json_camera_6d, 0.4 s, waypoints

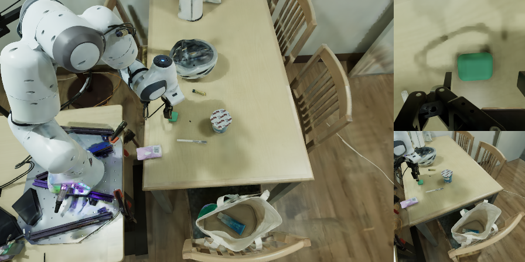R -119 -97 1229, 0 45 89, 19 -88 44, 80. Camera 1111, 0 -45 -89
{"arm": {"position": [-0.119, -0.097, 1.229], "rotation": [-0.982, -0.166, 0.088, 0.188, -0.878, 0.440], "gripper": 0.080}}

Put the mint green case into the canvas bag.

{"arm": {"position": [-0.116, -0.071, 1.267], "rotation": [-0.992, -0.113, 0.054, 0.125, -0.886, 0.447], "gripper": 0.080}}
